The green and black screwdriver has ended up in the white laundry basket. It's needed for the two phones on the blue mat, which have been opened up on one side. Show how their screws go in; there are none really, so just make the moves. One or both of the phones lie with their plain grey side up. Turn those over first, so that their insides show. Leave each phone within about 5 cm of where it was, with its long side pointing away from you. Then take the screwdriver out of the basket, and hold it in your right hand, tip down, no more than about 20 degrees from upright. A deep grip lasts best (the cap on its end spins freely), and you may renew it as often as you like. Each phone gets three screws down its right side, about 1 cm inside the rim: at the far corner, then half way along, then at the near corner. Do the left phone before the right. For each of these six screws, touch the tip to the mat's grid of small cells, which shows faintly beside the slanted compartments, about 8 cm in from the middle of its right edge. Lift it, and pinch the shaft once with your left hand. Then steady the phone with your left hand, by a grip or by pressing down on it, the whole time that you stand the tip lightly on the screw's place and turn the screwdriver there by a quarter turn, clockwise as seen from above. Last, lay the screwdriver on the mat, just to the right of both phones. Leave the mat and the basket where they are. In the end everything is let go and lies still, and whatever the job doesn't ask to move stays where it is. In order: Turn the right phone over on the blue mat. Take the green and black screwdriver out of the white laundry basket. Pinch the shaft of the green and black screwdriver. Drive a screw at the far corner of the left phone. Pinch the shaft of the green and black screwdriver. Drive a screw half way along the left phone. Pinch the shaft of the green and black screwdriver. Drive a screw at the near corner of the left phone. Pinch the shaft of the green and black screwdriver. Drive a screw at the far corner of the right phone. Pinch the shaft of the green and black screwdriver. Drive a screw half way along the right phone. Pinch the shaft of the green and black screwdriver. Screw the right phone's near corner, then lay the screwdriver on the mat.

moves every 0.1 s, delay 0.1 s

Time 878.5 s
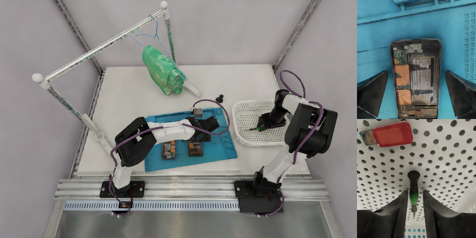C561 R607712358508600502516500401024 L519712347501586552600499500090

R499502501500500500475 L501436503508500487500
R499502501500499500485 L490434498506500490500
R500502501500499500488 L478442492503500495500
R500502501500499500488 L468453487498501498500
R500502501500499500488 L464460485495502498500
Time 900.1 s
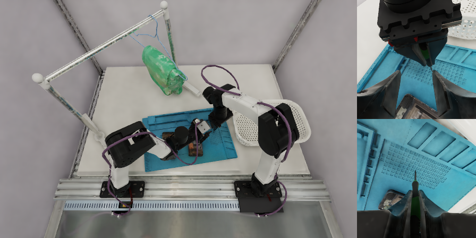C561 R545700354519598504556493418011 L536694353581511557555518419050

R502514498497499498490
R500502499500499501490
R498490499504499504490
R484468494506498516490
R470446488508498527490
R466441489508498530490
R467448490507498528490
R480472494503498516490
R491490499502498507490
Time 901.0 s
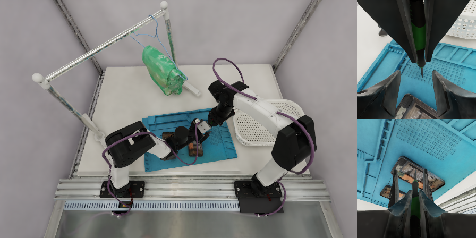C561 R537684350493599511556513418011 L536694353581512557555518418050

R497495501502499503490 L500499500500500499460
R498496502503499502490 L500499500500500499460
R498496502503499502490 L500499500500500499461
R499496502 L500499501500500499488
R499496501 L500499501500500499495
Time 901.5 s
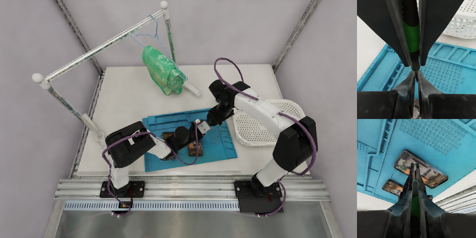C561 R536684351491599512556515418011 L536694353581512557555517418003

R500496500
R500496500
R500497500
R500497500
R500498500
L500501501501500501522
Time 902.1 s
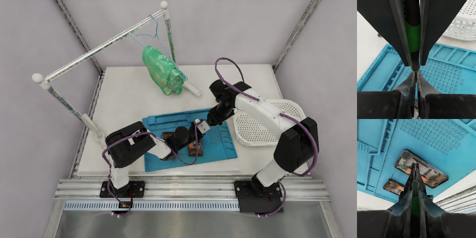C561 R536683351491599513556516419011 L536694353581511557555517418002

L499502501500500501522
L499502500500500501519
L499502500
hold
hold
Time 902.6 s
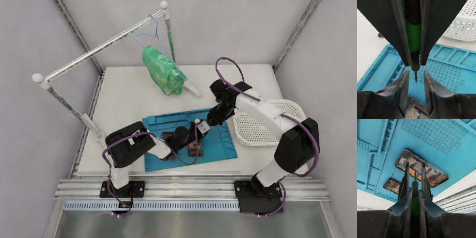C561 R536683350490599513556516419011 L536694353581511557555517418023

hold
L490500497501501500500
L481499493
R498501500500496499490 L458505482503507505500
R496501500501493499490 L440506472504512510500
R487502498503480497490 L423508461506521518500
R479504497505468496490 L416513453507529524500
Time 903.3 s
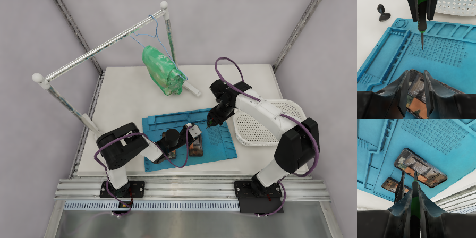C561 R536683350490599513560516422011 L519698348583518553549523416023

R468505498507453495490 L414523445506534529500
R458506499509443495490 L415535439502537533500
R452506502510435494490 L433536449503532531500
R448506502511430494490 L448536460504527528500
R446507504511426494490 L469534474502517519500
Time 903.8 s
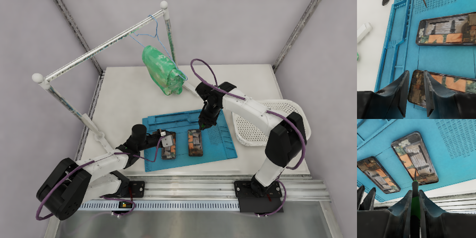C561 R522685347487598512596516476011 L489696341586536537516549414023

R446508503511425493490 L487523490501509510500
R450508505510427492490 L498513493499505503500
R453508505509430492490 L501509493496503501500
R458509506508438492490 L501504494497502499500
R462510507507445493490 L501503494497502499500
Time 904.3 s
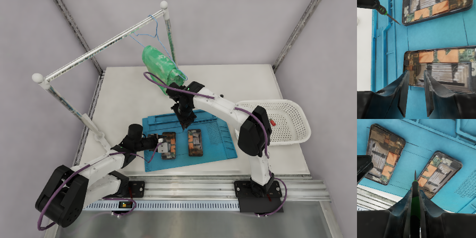C561 R501687350482598511581508558011 L485701339584544533507551414023

R468515507506458495490 L501503494497502499500
R471519507505469497490 L501503494497502499500
R482520503502483498490 L501503494497502499500
R488517501500493499490 L501503494497502499500
R490511500 L500504495
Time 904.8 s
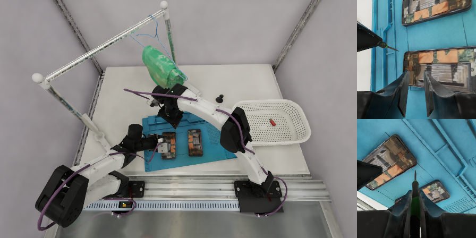C561 R494693353483598509557502582011 L485701339584543532506551414023

R490506500 L500504495
R490506500 L500504496
R490506500 L499504497
R490506500 L499504497
R490506500 L499504497
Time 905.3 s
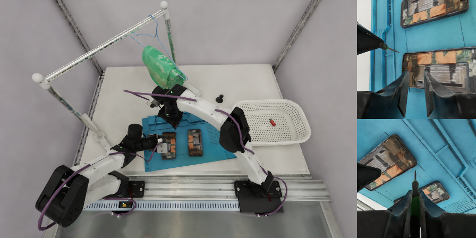C561 R493693353483598509557502582011 L485701338585543530506550413023

R490505500 L499504498
R491502499 L499503498
R493499499 L499503499
R496497499 L499502499
R499497500
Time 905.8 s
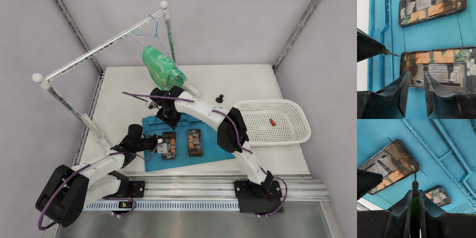C561 R491695353483598509555502583011 L485702338585543530505549413023

R500498501
R501498501
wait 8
L500507498498500502500
L500515496495500503500
L499519495493500504500
L498520495492500504500
L498515497494499503500
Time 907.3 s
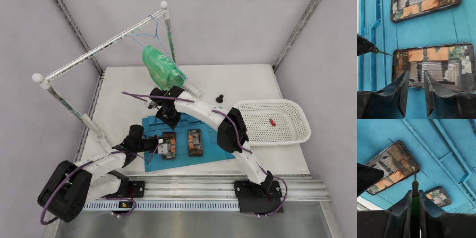C561 R491695353482598509555502583011 L484707336584548527504543410023

L498512498495499503500
R501505499499500499490 L498510499496499502500
R501511499499500498490 L498510499496499502500
R502514498498500497490 L498509499497499502500
R502518498497500496490 L497509498497499503500
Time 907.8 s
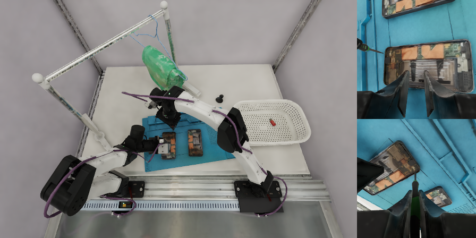C561 R491695353482598509555502583011 L484709336584549525503540409023

R503521498497500496490 L497509498497499503500
R503524498497500495490 L497509498497499503500
R503522498497500496490 L497509498497499503500
R503520498497500496490 L497509498497499503500
R503518499497500496490 L497509498497499503500
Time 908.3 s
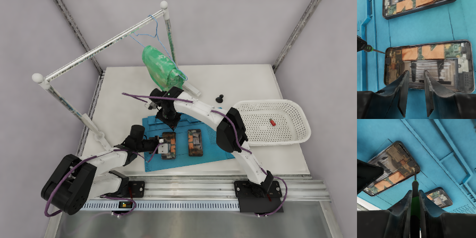C561 R491697353483598508555502583011 L484709336584549525503540409023

R502518498498500496490 L497509498497499503500
R502517498498500497490 L497509498497499504500
R502515498498500497490 L497509498497499504500
R505513500499522496490 L497510498497499504500
R508511500500544494490 L497510498497499504500
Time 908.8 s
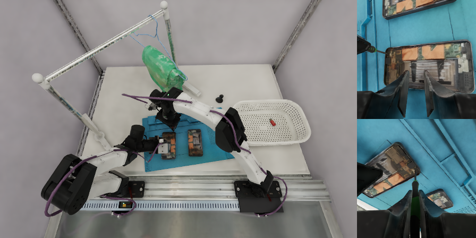C561 R491698353484598508557502582011 L485709336584549525503540409023

R510511498500567493490 L497510498497499504500
R513511496500581492490 L497510498497499504500
R513511496501586493490 L496510498497499504500
R514511497501587493490 L496510498497499504500
R514511497501586494490 L496510497497499504500
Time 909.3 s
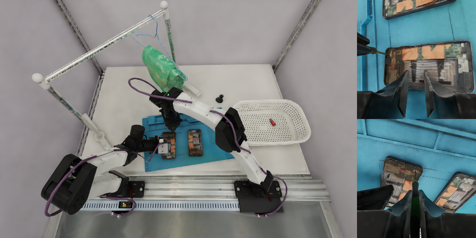C561 R491698352496599516599502514011 L485709336584549525503540409023

R515511497501585494490 L496510497498499504500
R515511497500577494490 L496511498498500504500
R515511496500569494490 L496511497498500504500
R513500498501541496490 L496511498498500505500
R511489498502517498490 L496511497498499505500
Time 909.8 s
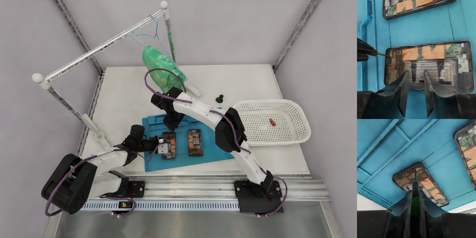C561 R491698352508599513577503436011 L485709336584548524503540409023

R511472500505504501490 L497497500503499502500
R511456501508501504490 L498483503508499500500
R522453502508503504490 L500456510519498495500
R531455505508504504490 L504432518528498490500
R553468506505506501490 L516430526525493486500
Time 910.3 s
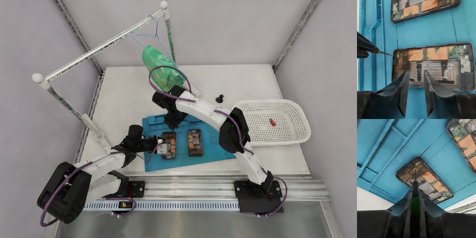C561 R494690350504599516574508434011 L485699338586540531507552415023

R571482509502509497490 L525438531516488483500
R585490509500510495490 L548450536502482475500
R590490508499509494490 L565450542493476467500
R587490505500507495490 L581453545488474462511
R583491504500506495490 L589453546485472459511
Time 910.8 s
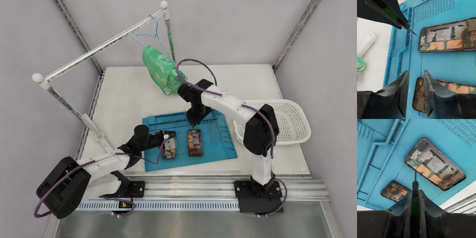C561 R524688354511599511563501422011 L503693343587528541525546415026

R567500505501505496490 L587458543487473461518
R553508506502504497490 L584468538487476464511
R532518505503502497490 L566479529491482472513
R517522503504501498490 L551486521494487479506
R509517500503499498490 L526492511498492488500
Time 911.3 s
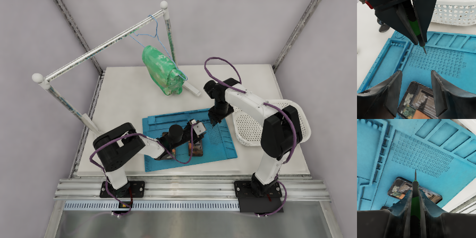C561 R543694355514599507555498417011 L533695352583516553550520416049

R508512497502499497490 L512496504501496494500
R507504497502498497490 L505492503502497495500
R507500497501498497490 L505489503503497495500
R508498497501499497490 L505488503503497495500
R508497497501499497490 L504487503503497495500
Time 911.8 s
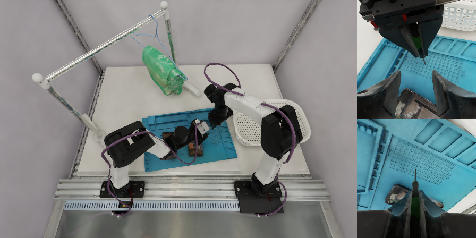C561 R543698355514599508555499417011 L535697353582516555552518417049

R507497497501499496490 L505487503503498495500
R507497496501499496490 L505488503503498495500
R507497497501499497490 L504489503503498496500
R506497497501499497490 L503491503502498497500
R504496498 L502493502
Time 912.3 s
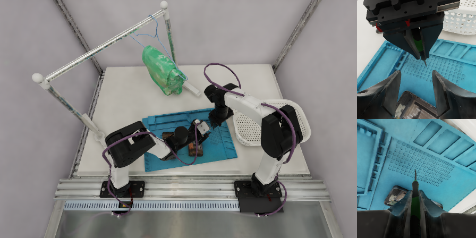C561 R544698355516598508556498417011 L535696353581513556554518418049

R503496499 L502494502
R502498498 L502496502
R501500498 L502497501
R500500498 L502497501
R500500498
